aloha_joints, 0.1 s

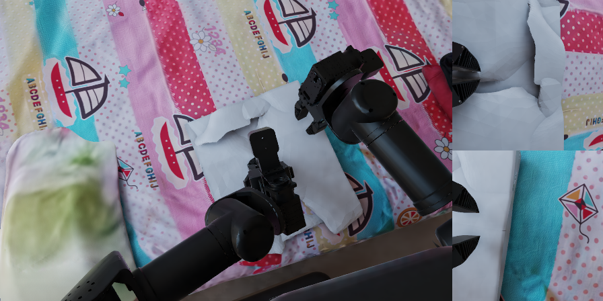R joints -16 -19 18 -86 -116 -3 -90, 425 -240 61, -1 6 -100, -98 -20 0, 30. L joints -32 9 -83 -84 83 7 69, 372 -104 43, 55 -9 -83, -7 -100 6, 10. Camera 160 54 929, 29 -10 -95, -34 -94 0
[-0.566, 0.163, -1.443, -1.458, 1.447, 0.130, 1.209, 0.10, -0.274, -0.330, 0.311, -1.496, -2.024, -0.060, -1.562, 0.31]

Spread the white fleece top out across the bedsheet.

[-0.567, 0.163, -1.443, -1.458, 1.446, 0.130, 1.209, 0.00, -0.274, -0.333, 0.311, -1.500, -2.024, -0.057, -1.563, 0.33]
